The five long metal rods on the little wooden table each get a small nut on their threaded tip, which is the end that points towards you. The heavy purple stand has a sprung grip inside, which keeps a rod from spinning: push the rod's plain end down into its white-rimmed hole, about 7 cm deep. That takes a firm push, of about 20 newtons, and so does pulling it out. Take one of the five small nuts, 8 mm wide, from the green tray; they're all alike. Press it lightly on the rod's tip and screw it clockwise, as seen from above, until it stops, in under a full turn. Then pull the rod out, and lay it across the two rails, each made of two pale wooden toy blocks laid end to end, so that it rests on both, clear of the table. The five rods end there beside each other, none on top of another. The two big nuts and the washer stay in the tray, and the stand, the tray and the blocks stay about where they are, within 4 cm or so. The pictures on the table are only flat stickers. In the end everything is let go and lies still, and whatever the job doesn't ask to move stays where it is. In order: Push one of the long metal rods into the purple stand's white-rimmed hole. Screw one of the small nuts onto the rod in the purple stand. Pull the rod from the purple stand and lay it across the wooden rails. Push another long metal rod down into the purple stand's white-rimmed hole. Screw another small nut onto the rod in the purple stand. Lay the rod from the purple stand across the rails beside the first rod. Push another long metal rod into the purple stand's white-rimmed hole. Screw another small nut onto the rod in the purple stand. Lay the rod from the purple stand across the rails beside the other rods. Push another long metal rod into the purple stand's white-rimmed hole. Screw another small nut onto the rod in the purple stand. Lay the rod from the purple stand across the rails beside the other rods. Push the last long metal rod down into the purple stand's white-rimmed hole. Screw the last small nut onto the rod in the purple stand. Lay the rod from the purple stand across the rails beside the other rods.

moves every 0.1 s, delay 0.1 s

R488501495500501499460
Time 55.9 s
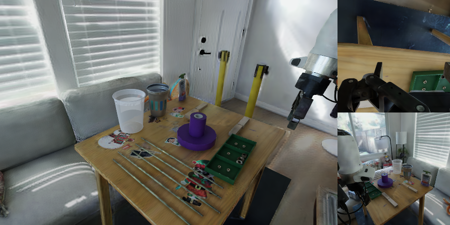C529 R599587384479597490450480416088e690510299

R476503490501501499460
R463504485501502498460
R455506482501503497460
R452507481500504497460
R465506487500504498470
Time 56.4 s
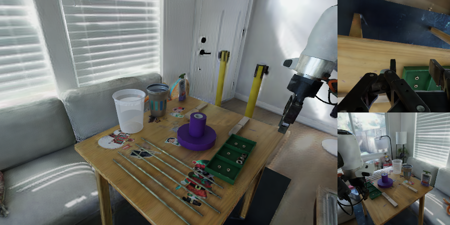C529 R588588378481598492450483415043e687508302

R465505488500504498481
R463503488500504498491
R456502485500504498500
R463501488500504498500
R461502487499504498500
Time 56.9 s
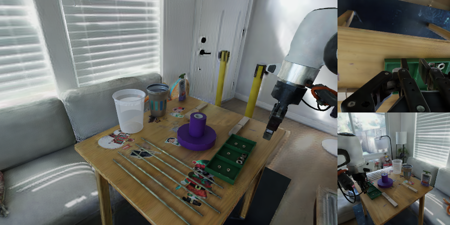C529 R575590373483598493447485416023e681503307

R459502487499504498500
R454502485500504497500
R461502488500504497500
R459503487500504497500
R457503487499504498500
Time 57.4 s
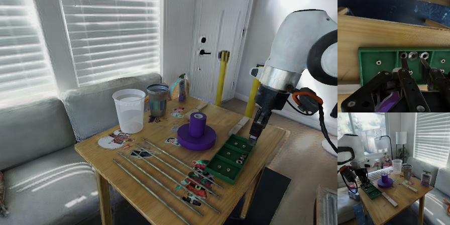C529 R562592367486599495445488418023e672499311

R453503485499504498500
R460503487499504498500
R459504487499504497500
R457504486500504497500
R452504484500505497500
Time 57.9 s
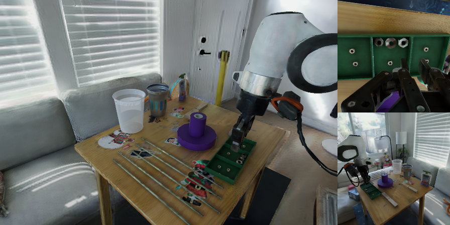C529 R549593362488599496442490419023e661496316

R459503486500504498500
R458504486500504498500
R457504487500504498500
R453504486500504497500
R461504489500503497500
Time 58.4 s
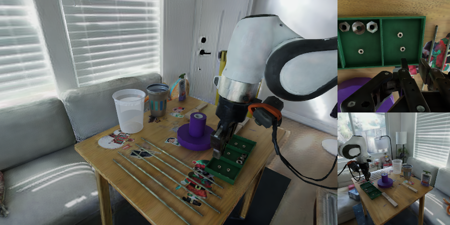C529 R536594356490599496440491421023e651495319

R459505489501503497500
R458505489501504496500
R454505487502504496500
R462504490502503496500
R462505489502503496500
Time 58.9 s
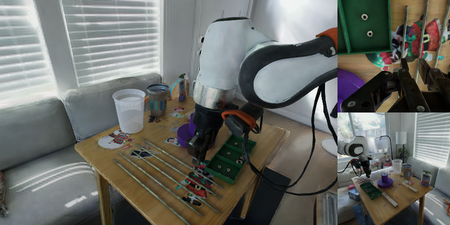C529 R521596350492600497438492422023e638495323

R461505489501504495500
R457504487501504495500
R464503490501503495500
R463504489502503495500
R465504490502503495500
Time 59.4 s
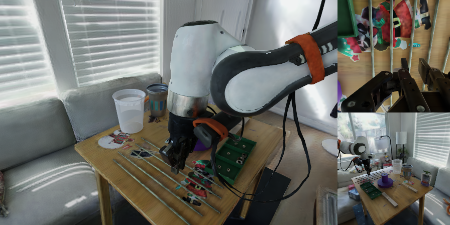C529 R507597344494600498436494424023e625498327

R466504490502503495500
R469503491501503495500
R475503495501503496500
R480502497501503496500
R484502498502503496500
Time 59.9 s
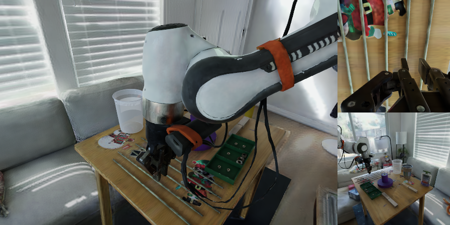C529 R496599340496600498434496425023e614502329

R486501498502502496500
R488501497502502497500
R489501498502502497500
R491501498502502497500
R491501499502502497500
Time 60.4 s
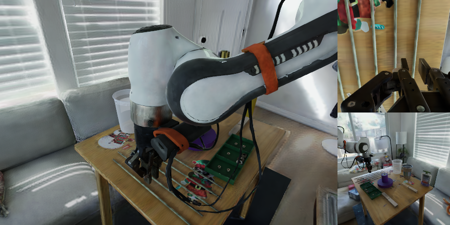C529 R491599338498600499433497426023e610505330

R493501499501502497500
R496501500501502497500
R498500501501501497500
R500500502502501498500
R501500502502501498500
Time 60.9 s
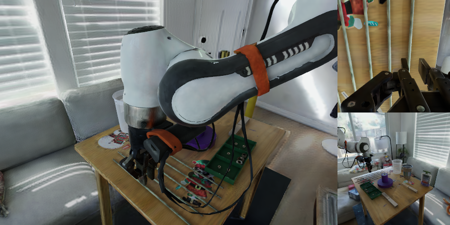C529 R489600337498600498433498426023e607506330

R502500501502501498500
R502500501502501498500
hold
hold
hold
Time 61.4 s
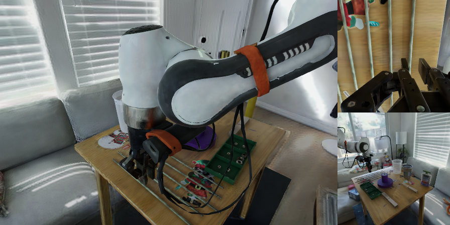C529 R489599338500600500432500426023e607506330

hold
hold
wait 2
R500506499
R501512498
R501515498
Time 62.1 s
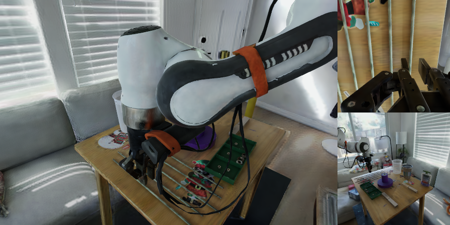C529 R489600338500600500432500427023e606507330

R500515498
R500514498
R500512499
R500512499
R501511500
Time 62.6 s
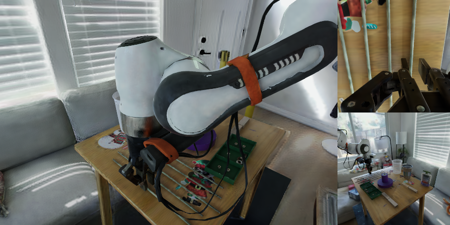C529 R489604337502600500432501427023e604508331

R501510500
R501509500
R501509500
R501507500
R501506500
